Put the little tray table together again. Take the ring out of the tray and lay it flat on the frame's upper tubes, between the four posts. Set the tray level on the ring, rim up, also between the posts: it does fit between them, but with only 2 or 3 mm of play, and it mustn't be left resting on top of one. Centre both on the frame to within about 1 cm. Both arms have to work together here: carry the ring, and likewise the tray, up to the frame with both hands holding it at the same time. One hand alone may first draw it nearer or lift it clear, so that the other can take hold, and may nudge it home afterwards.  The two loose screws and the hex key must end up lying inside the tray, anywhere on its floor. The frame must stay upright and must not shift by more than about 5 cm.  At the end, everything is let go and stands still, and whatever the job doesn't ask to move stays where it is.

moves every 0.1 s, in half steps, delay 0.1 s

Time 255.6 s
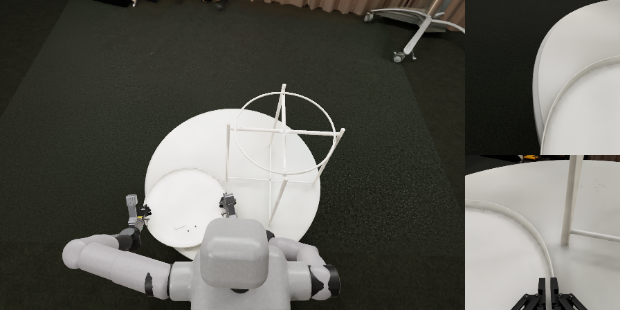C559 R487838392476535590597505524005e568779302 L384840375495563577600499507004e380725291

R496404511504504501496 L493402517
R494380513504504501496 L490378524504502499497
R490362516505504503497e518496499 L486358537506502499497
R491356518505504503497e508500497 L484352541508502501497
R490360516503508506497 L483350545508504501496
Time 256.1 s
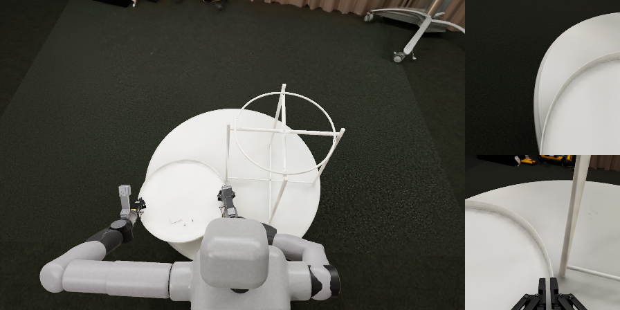C559 R486812394479535591598503522004e573777304 L383815379497564577600499505004e377715275

R488362514503506504497 L481352546508504499496
R486358516505506503497 L479348546508504501496
R486356516505506505497e458506503 L479346546511504502496
R486358512505502505497e449510496 L481346533511500502496
R487362508505502507497 L481346521511498502496
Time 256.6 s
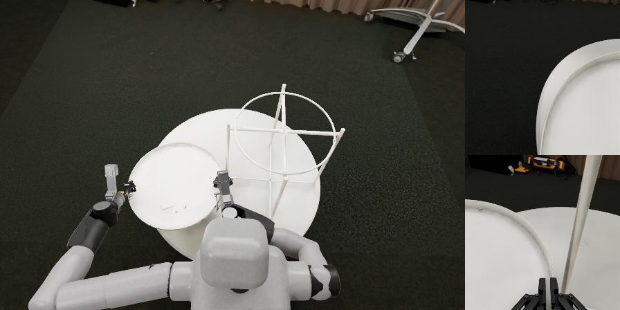C559 R484780396482534592598504518004e567777307 L380783386500563577600499500004e378713259

R486364504505500507497 L483346505511496502496
R486360504507496507497 L485346494513494504496
R490362502509494507497e449494512 L487348482513492506497
R492366499511492506497e446496506 L489350471513490506497
R491378493509490509497 L491356459515488506497
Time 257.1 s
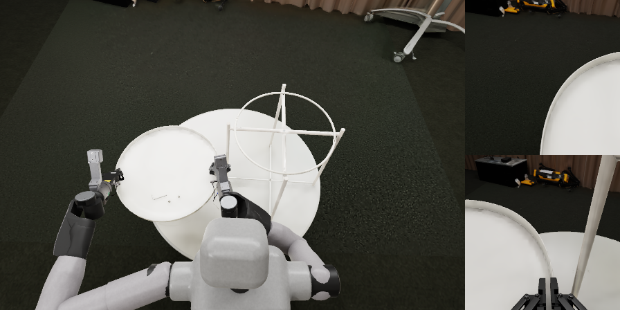C559 R481750397477529593597505522004e557775311 L378750382495560580600501505004e381714249

R491382491509488509497 L492360451515486506497
R493380491509486509497 L497362444515486508497
R496380490511486508497 L501362441515486508497
R509388493511488508496 L512372449513486508497
R517396495511490506496 L522382458513488508497
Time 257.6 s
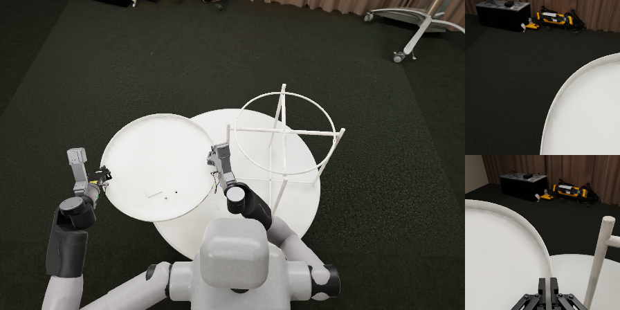C559 R479724394465522591593508534004e551771316 L379721368483553583598504518004e384717241

R536410498509494505496e515466542 L534400474513494508497
R547418501509498505496e527464544 L544410485511496506497e494476511
R580430510510504500496 L573434511509502503497e483464533
R605440514508508501496 L590450532509506503497
R624464519506514499496 L606480556506510499497
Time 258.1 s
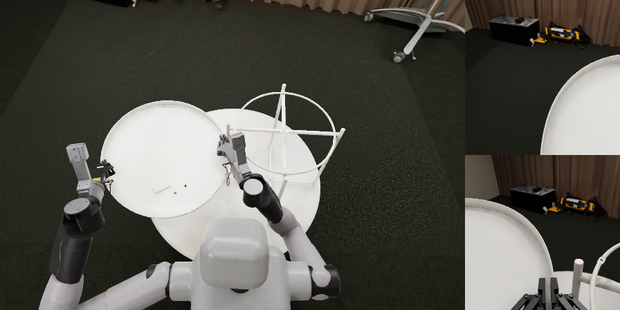C559 R493707395462516591593508537005e556765323 L394704367481547586598505519004e381714248

R629480520504516499496e586490505 L610496570506514499497
R627492523502518498496e596486505 L607506576502516498497
R623488523501518494496 L603504577499516496497
R613486525499518496496 L599500578499516496497
R609484525499518496496e571474503 L593496578499516496497
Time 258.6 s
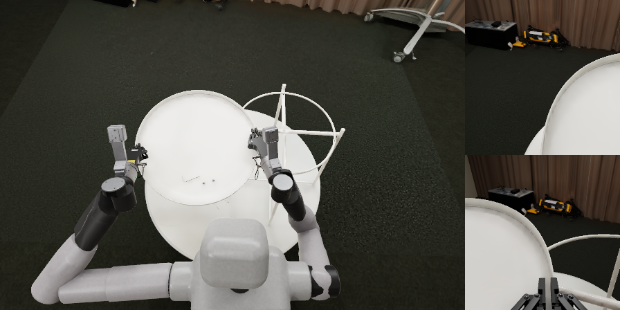C559 R522705400474517595597505525005e575761323 L420705385493547588600502507004e378711277

R606484528495518497496e614446504 L592494585495516495497
R608480532493520495496 L595492590493518495497
R609474534493522495496 L596486596493518495497
R607470534493522493496 L596482596491518497497
R606472530491522495496e591404476 L597480592489518498497e560450596
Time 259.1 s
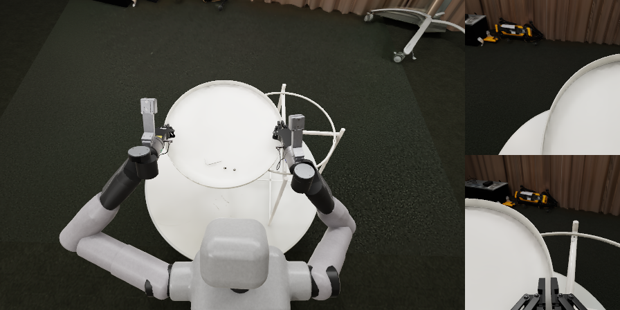C559 R546703407489525596599504511005e600746321 L442705408507554584600500492004e387710308

R607474524491522497496e574418470 L601478587492518499497e563436581
R611480511494522501496 L605474579494518501497
R616486502496522503496 L612474569494518503497
R619496487497522505496e560468432 L620480556497518505497
R622506475497522507496e569462408 L625482545499518504497e581450550
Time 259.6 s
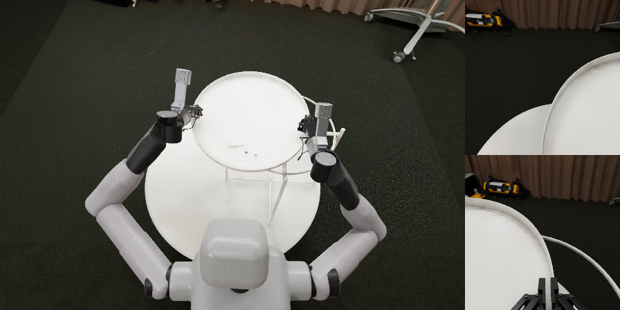C559 R572700409504532595600506493005e616732310 L470702426519561577597500476004e404701328

R624514464499522504496 L626488531501518506497e577450539
R617520459501520504496 L621486523503518508497
R596526465501516504496 L600494517503514506497
R575530472500514502496 L575504513500510502497
R544526483498508500496 L540506508
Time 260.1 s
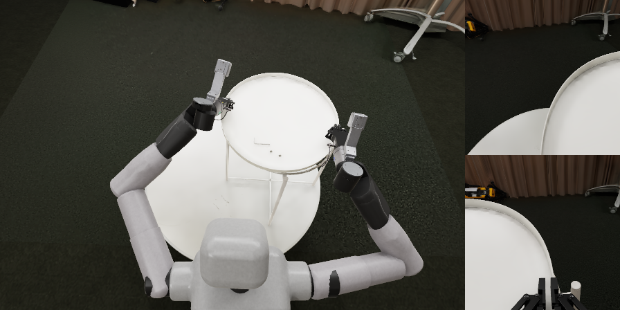C559 R596706401516532593597512480005e628723287 L497703432527562574593505463004e421694337

R525520492497506496496 L519506505e506488499
R510508498 L503500504e497488496
R504500499e502484489 L496490503
R504496499e502484489 L496486503
R506488497 L496486503
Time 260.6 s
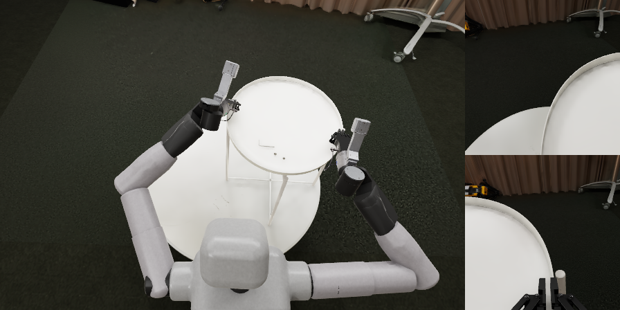C559 R598710400518534592597510478004e630717279 L500706432528563573592504461004e423693338

R504488499 L496486503
R504492499 L496492503
R504494499 L496494503
R504496499 L496496503
L496498501
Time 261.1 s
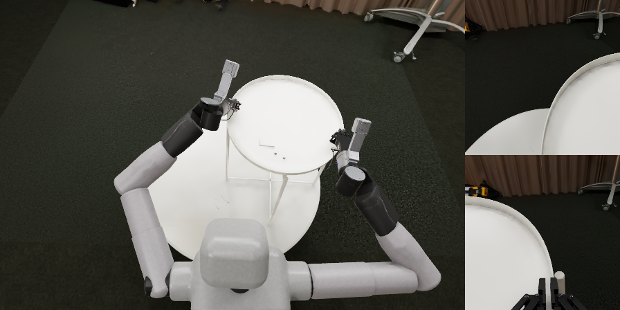C559 R598708400518533593597510478004e630715278 L500704432528562573592504461004e423693338

L496498501
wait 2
R504506497 L501506504500502502496
R505514495498502502497 L505514507498502502496
R507526495496504501496e500486488 L505528507
R506534497e500484488 L505536505496502503496
R510528496 L506532501e498498498
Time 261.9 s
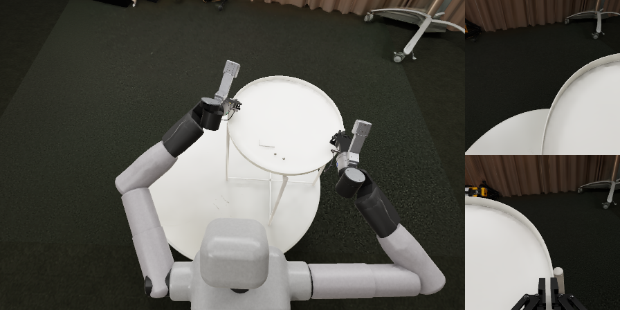C559 R598712400518534592596512476004e630711275 L501707433529562573592505460004e424694338

R517516495 L512522496e500492498
R519504493 L511510492
R517504489 L511508490
R511502492493502497496 L505518493495500497496
R505498495491502493496 L501530496493500495496
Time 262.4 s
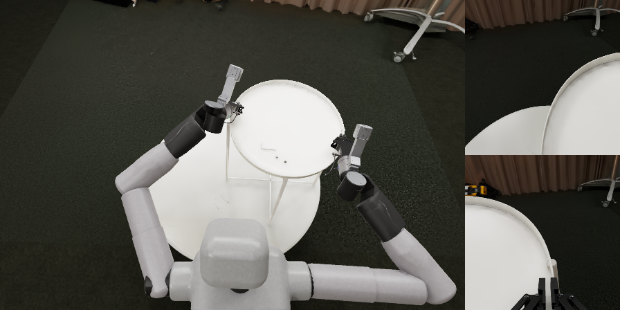C559 R601714398519535592597510477005e630707271 L503710432529563572591504460004e424694338

R502494500493502493496e502522524 L498532498493500495496
R502496502495502495496e502526524 L498528500493500495496
L498518500495500497497
R502502502 L498510500
R504498501 L500504500
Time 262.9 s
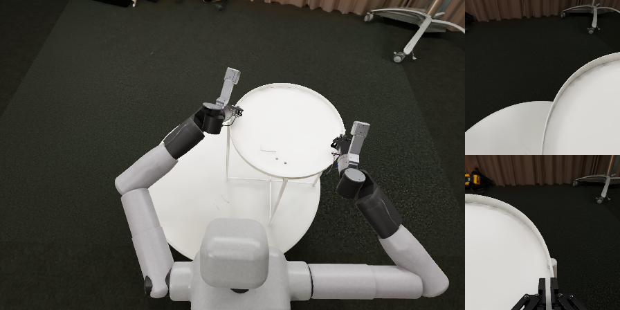C559 R600714398520538590597506476004e630711275 L503715432531565569592499460004e423696338

R504498501
L500504500
hold
hold
hold
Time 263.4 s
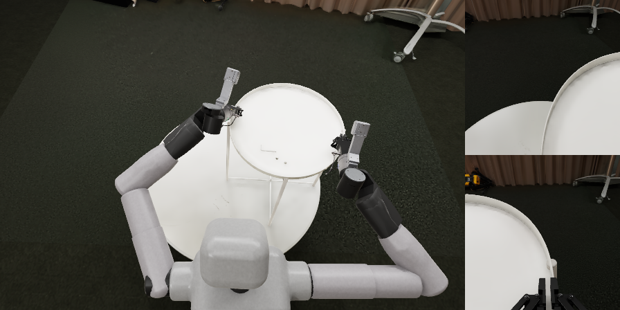C559 R601714398521538590597505476004e630711275 L503715432531565569592499460004e423696338

hold
R500508502 L496510501
R499518504 L494520503
R496518503 L495516505
R498510498 L496508503
R498506498 L496502503
R498506498 L496502503
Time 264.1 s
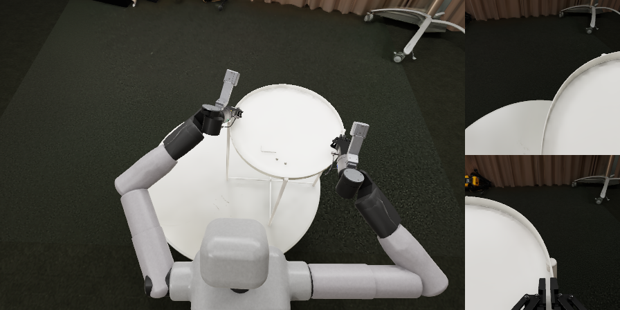C559 R601715398521537590597506475004e630711275 L503717432532565569591498459004e422697338

R498506498 L496502503
R498506498 L496502503
R498506500 L496502503
R498506500 L496502503
R498506498 L494502503
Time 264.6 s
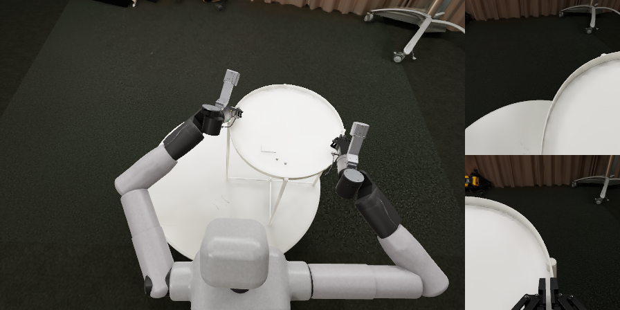C559 R601715398521537590597506475004e630711275 L503717432532565569591498459004e422697338

R498504498 L496502503
R498504498 L496502503
R498504500 L496502503
R498504500 L496502503
R498504500 L496502503
L496502503
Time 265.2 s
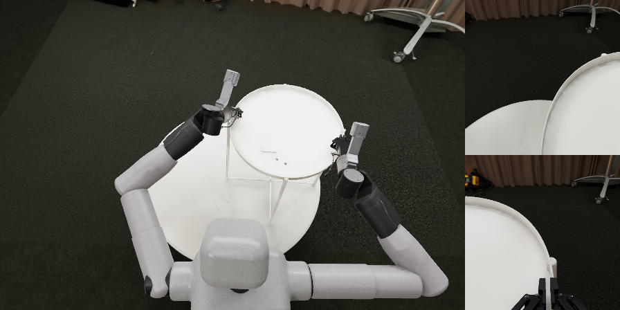C559 R601715398521538590597506475004e630711275 L503717432532565569591498459004e422697338

L496502503
R498502500500500500517 L496502503500500502516
R498502500500500500517 L496500503500500502516
R498504498498498500513 L498502500498500500513
R492508499 L507504495
R496506499 L509504494
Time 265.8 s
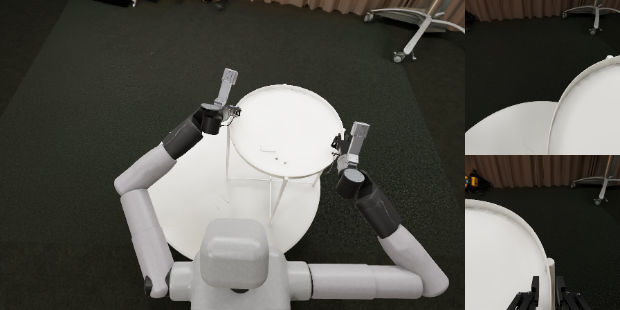C559 R601714398522537590597505475019e630711275 L501717433531565570592499461019e422697338

R496506501 L507504495
R496504501 L505502495
R498494500 L504490497
R500482500 L504478497
R504454499 L496448503
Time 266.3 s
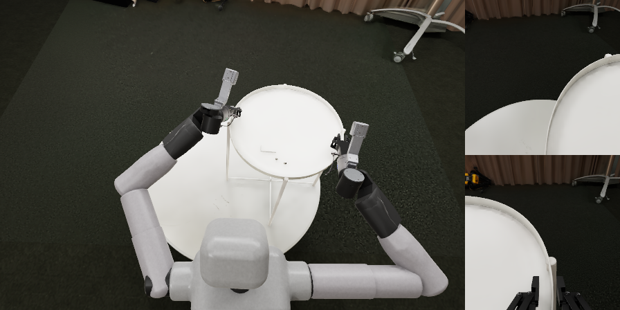C559 R601714398521538590597504475019e630713277 L502716432531566569592499460019e423695338

R506436499 L489426506
R520418497 L474418514
R534412495505500503500 L464424518
R541432491 L466450517
R531460493e504474475 L474470514e496474488
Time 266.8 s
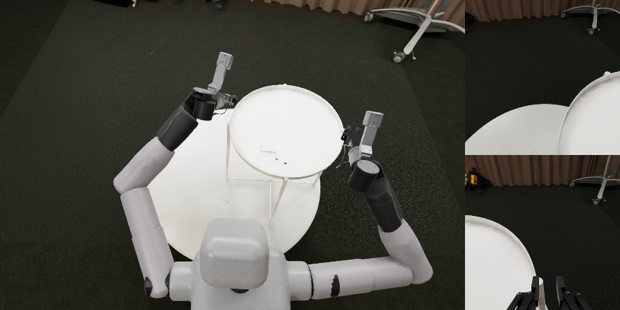C559 R607698397521538590597505475019e629719283 L495700435531565569592499460019e424689337

R519486495e506476473 L489490506e496482490
R512494496 L488494504
L496498503
hold
hold
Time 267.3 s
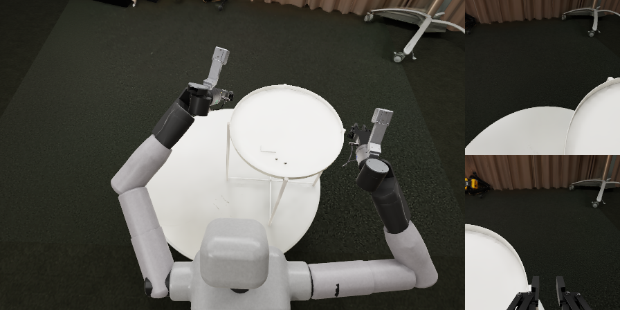C559 R609697396521538590597505475019e630716281 L494698436531565569592498460019e424687336

hold
hold
hold
hold
hold
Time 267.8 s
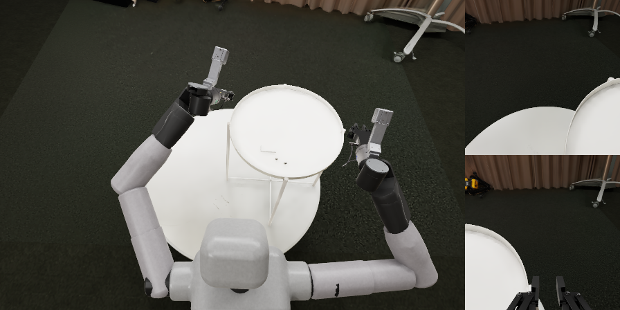C559 R609697396521538590597505475019e630716281 L494698436531565569592498460019e424687336

hold
hold
hold
hold
hold
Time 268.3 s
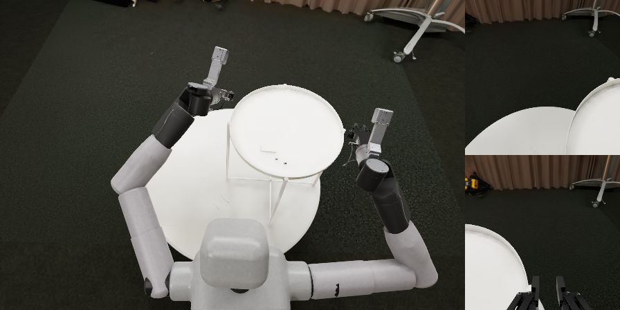C559 R609697396521538590597505475019e630716281 L494698436531565569592498460019e424687336

hold
hold
hold
hold
hold
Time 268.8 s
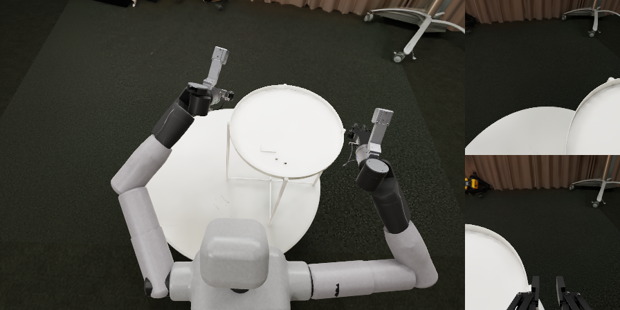C559 R609697396521538590597505475019e630716281 L494698436531565569592498460019e424687336

done
